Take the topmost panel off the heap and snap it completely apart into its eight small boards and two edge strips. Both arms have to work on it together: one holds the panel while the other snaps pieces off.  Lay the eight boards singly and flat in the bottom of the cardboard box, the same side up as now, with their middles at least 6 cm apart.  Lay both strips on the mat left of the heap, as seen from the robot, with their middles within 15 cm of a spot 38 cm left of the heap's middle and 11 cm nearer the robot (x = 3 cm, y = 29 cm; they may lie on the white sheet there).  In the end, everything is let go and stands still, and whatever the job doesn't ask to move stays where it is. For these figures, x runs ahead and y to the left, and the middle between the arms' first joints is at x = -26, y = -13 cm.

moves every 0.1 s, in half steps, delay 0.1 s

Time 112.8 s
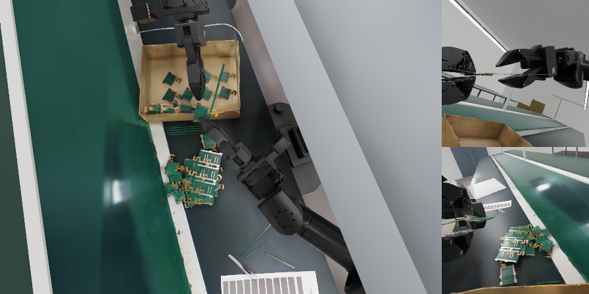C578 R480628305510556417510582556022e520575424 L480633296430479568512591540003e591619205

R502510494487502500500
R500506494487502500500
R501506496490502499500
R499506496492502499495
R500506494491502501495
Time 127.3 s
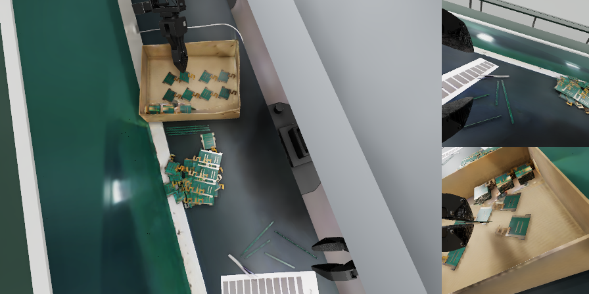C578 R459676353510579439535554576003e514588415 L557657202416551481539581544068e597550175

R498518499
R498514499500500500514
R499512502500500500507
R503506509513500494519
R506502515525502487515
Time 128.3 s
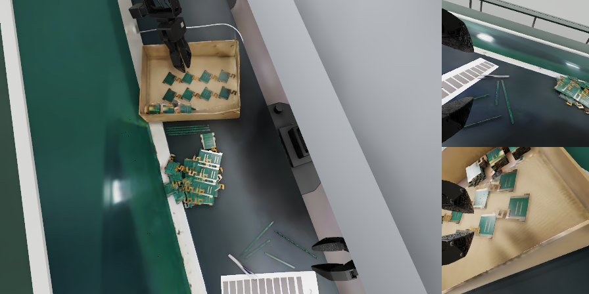C578 R461676357519589458539533586027e512586415 L557657202416551481539581544068e597550175

R502474507
R501474504500500500506
R499474504500500500506
R499474504500502500507
R499472504
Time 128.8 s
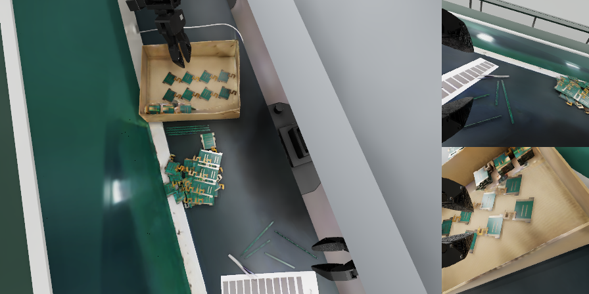C578 R462670358519589458540533586033e513582417 L557657202416551481539581544068e597550175

R501472504499500502505
R501474503
R499474502500500500505
R499474504
R497472503500500500506
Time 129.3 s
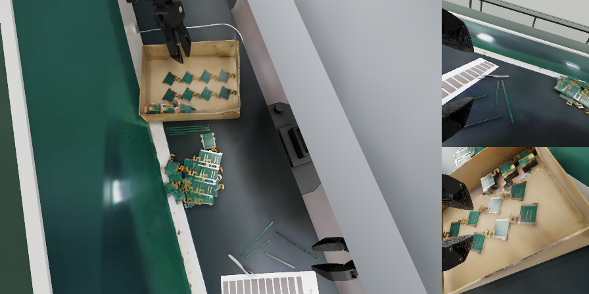C578 R462663358519589458539533586039e514578420 L557657202416551481539581544068e597550175

R497470503
R497472501500500500506
R499472504
R497482501
R497492503
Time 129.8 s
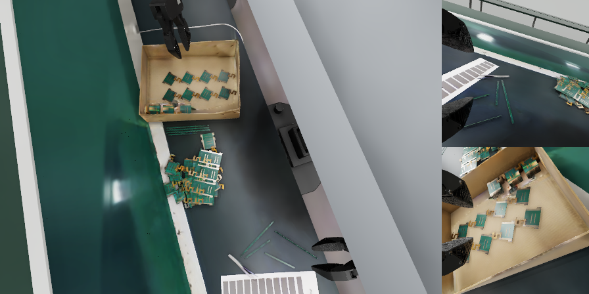C578 R462657359519589458539533586046e515575421 L557657202416551481539581544068e597550175

hold
hold
L505530510504500487480
L509560518509500473480
L499538515506500483485
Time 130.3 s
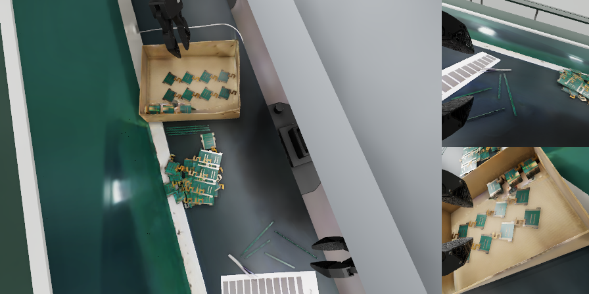C578 R462657359519589458539533586046e515575421 L559664203422560483548575546054e597550175

L497536516506500483474
L505558523511498474478
L496536518508500484484
L496536518508500484475
L505558523511500474479
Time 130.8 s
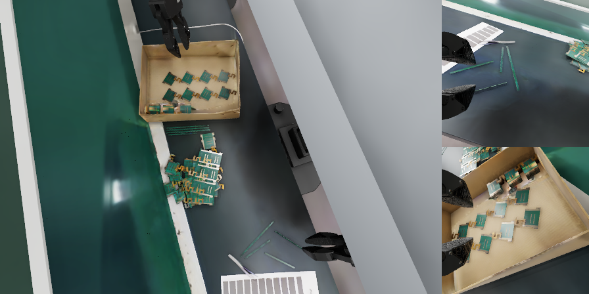C578 R462657359519589458539533586046e515574421 L561676207435575487561562550024e598552175

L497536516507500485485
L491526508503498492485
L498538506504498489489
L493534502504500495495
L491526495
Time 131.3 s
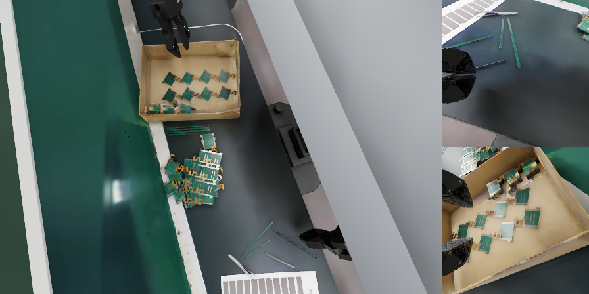C578 R462657359519589458539533586046e515574421 L561685210444582490567552553000e601557175

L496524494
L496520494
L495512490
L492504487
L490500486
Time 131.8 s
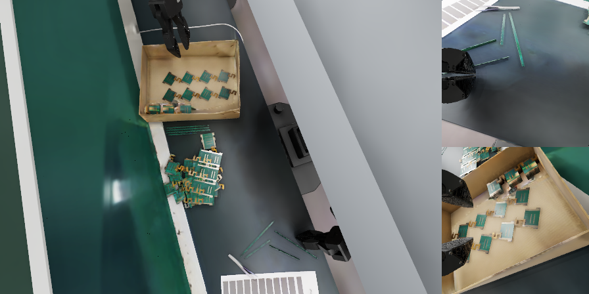C578 R462657359519589458539533586046e515574421 L560690207444582490567552553000e604560175

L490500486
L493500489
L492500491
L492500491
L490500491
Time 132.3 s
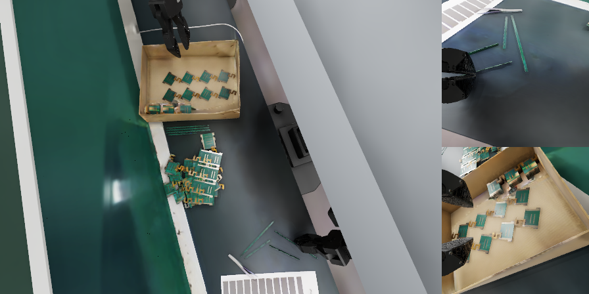C578 R462657359519589458539533586046e515574421 L558690205444582490567552553000e603559175

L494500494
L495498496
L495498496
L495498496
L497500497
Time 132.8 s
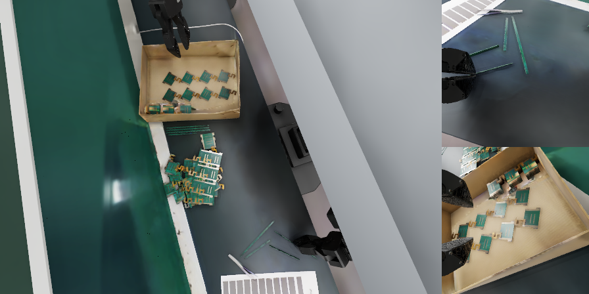C578 R462657359519589458539533586046e515574421 L557690204444582490567552553000e602558175

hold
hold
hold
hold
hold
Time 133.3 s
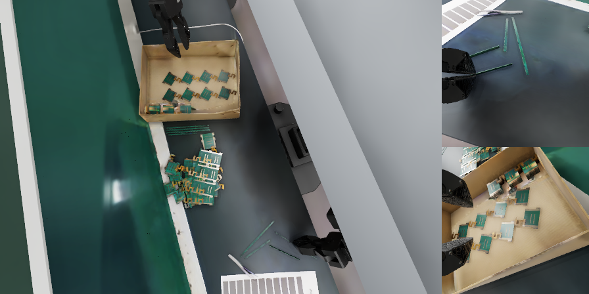C578 R462657359519589458539533586046e515574421 L557690204444582490567552553000e602558175

L499498497
L495496496
L492494491
L492496491
L491498489
L488500485
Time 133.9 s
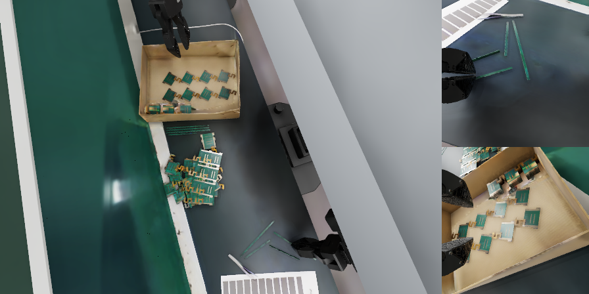C578 R462657359519589458539533586046e515574421 L555689202444582490567552553000e601557175

L487500483
L485502482
L487500483
L488498485
L492498487
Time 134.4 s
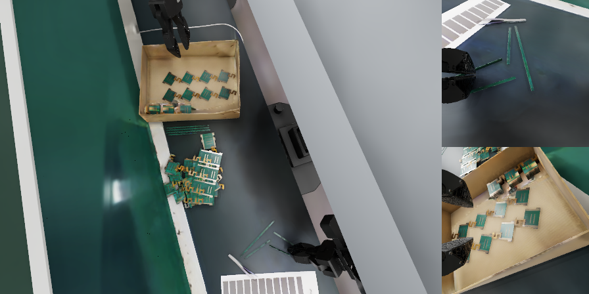C578 R462657359519589458539533586046e515574421 L552689197444582490567552553000e600555175

L493498489
L494498492
L495490496
L497482497
L499488502
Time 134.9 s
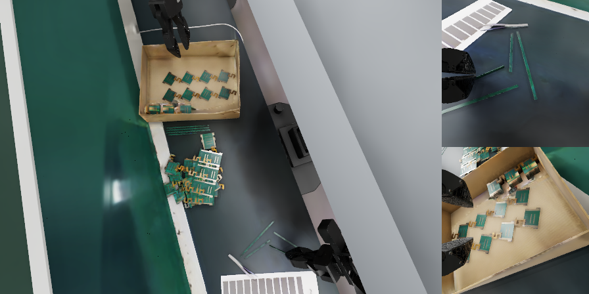C578 R462657359519589458539533586046e515574421 L549687195444582490567552553000e599554175

L503498503
L505500504
L505500504
L505500504
L503500503
hold
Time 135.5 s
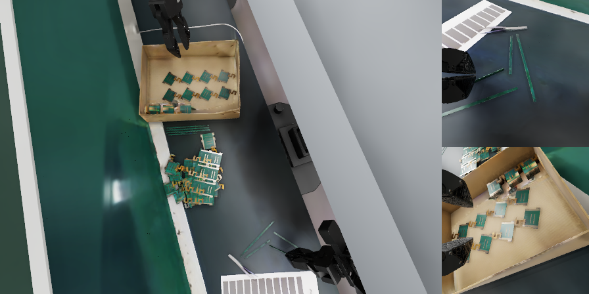C578 R462657359519589458539533586046e515574421 L550687195444582490567552553000e598552175

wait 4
L499504497
L496510492
L495512490
L494512492
L499510497
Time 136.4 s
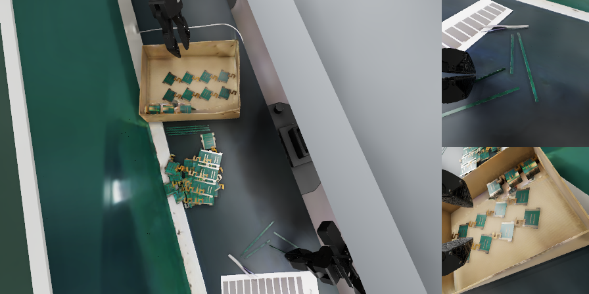C578 R462657359519589458539533586046e515574421 L549688194444582490567552553000e599553175

L502506501
L505504504
L504502508
L506502513
L506502515
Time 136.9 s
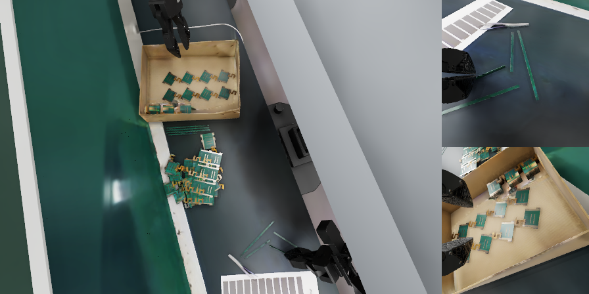C578 R462657359519589458539533586046e515574421 L550689195444582490567552553000e600555175

L508502515
L508500515
L508496515
L508494513
L507488511
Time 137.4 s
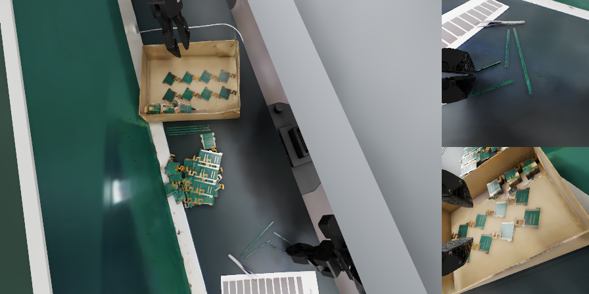C578 R462657359519589458539533586046e515574421 L551688199443582490567552553000e600555175

L508482509
L504488506
L502496501
hold
hold
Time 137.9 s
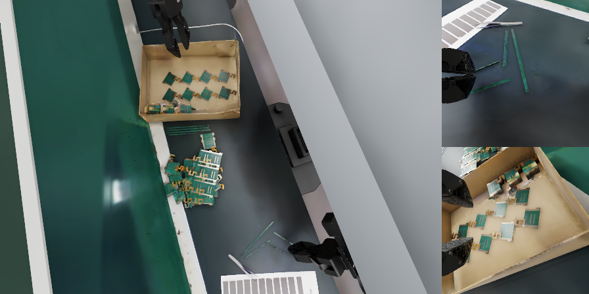C578 R462657359519589458539533586046e515574421 L552686200444582490567552553000e599554175

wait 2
L500508500
L499516497
L499518497
L499516496
L499512496
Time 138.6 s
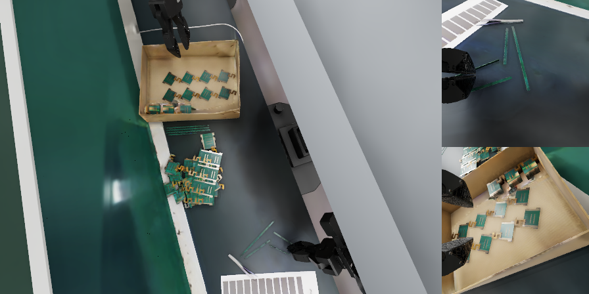C578 R462657359519589458539533586046e515574421 L551689200444582490567552553000e600556175

L500506494
L498504493
L496502492
L495500490
L495500490
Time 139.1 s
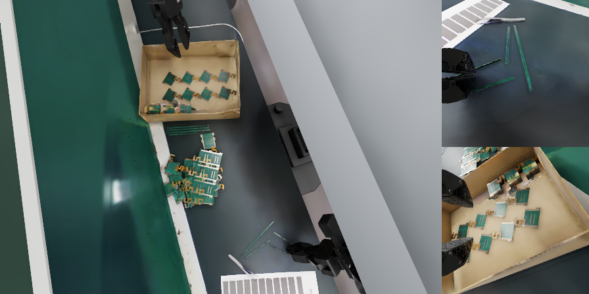C578 R462657359519589458539533586046e515574421 L551690198444582490567552553000e601556175

L496498488
L495498490
L495498490
L497498491
L496498488
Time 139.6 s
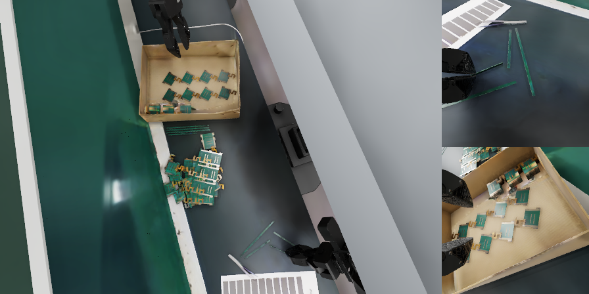C578 R462657359519589458539533586046e515574421 L550689196444582490567552553000e600555175

L496498486
L497498491
L498492493
L499484496
L498486499
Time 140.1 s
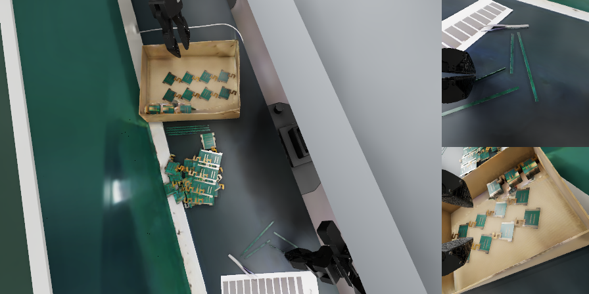C578 R462657359519589458539533586046e515574421 L549687194444582490567552553000e599553175

L500496500
hold
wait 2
L501506498
L501510498
L500512500
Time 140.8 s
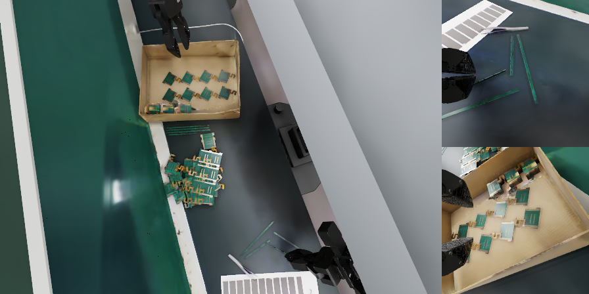C578 R462657359519589458539533586046e515574421 L549687194444582490567552553000e598553175

L500512500
L500512500
L500508500
L500506500
hold
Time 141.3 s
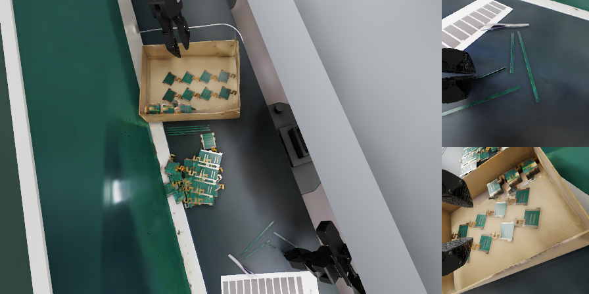C578 R462657359519589458539533586046e515574421 L549689194444582490567552553000e600555175

hold
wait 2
L502504501
L502504501
L503502505
L504502508
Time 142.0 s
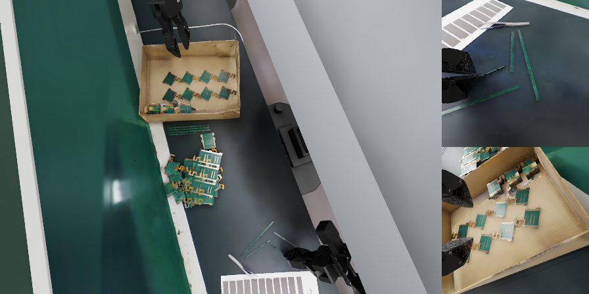C578 R462657359519589458539533586046e515574421 L549690194444582490567552553000e600556175

L506500513
L508500515
L506502515
L505502510
L504500512
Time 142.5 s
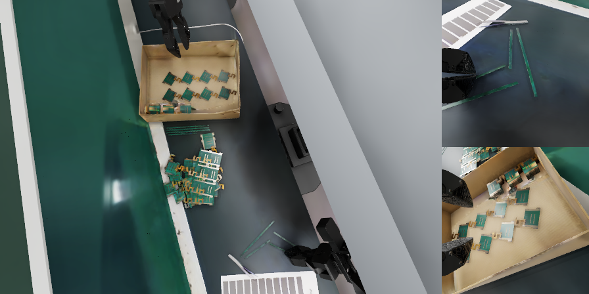C578 R462657359519589458539533586046e515574421 L550690196444582490567553553000e601557175

L504500512
L506500515
L508500515
L506500513
L506500508
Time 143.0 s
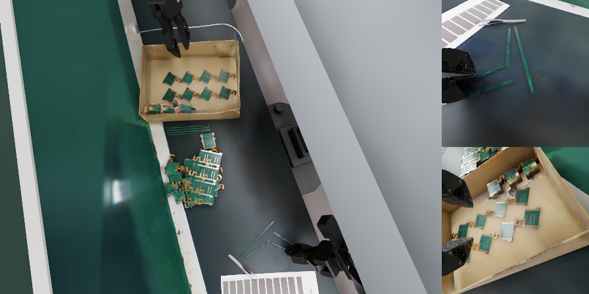C578 R462657359519589458539533586046e515574421 L551690198444582490567553553000e601557175

L504500506
L503502505
L503502503
L503500503
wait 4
L502482501
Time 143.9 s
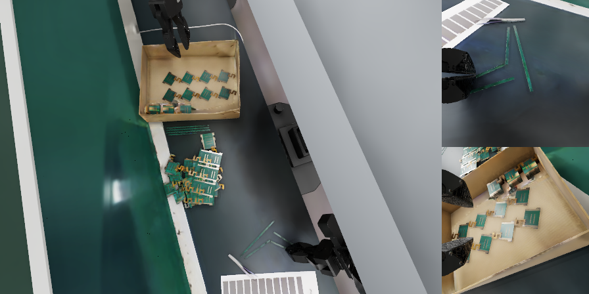C578 R462657359519589458539533586046e515574421 L551690198444582490567552553000e600555175

L500462500
L499444491497500503514
L502438486496500507510
L513432479496502511527
L520426471495502515521
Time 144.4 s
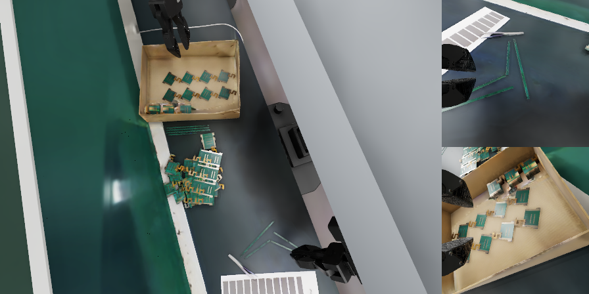C578 R462657359519589458539533586046e515574421 L553676197440579489564556553014e593544175

L527424463491500514535
L526424465491500514526
L525424468493500515536
L526424466493500515526
L516456478496500507516
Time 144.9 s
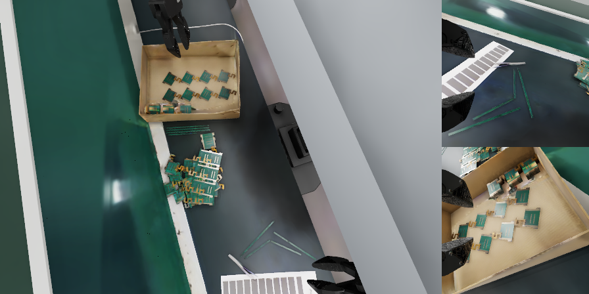C578 R462657359519589458539533586046e515574421 L559656190429569485555567550063e587532178

L506488487497500501506
L497496495
L496498494
L495498496
L494498498
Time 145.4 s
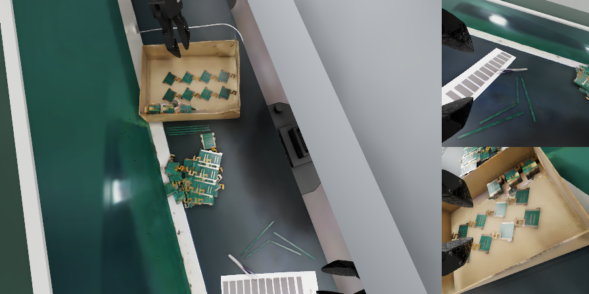C578 R462657359519589458539533586046e515574421 L560655188429569485555568550068e586529179

L496498499
hold
hold
hold
hold
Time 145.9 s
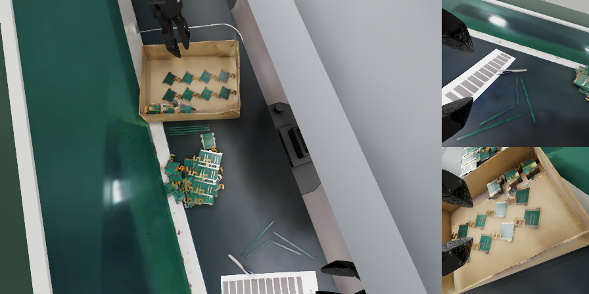C578 R462657359519589458539533586046e515574421 L560655188428568485554568549068e586529179

hold
hold
hold
hold
hold
